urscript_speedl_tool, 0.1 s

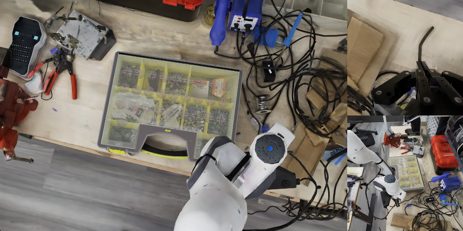R 286 1190 116, 18 98 4, -98 18 -5, 5. Camera 1247, 0 98 21, 100 0 0

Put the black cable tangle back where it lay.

speedl(in_tool([0.002, 0.003, -0.006, 0.00, 0.00, 0.00]), a=5)
rq_move(254)
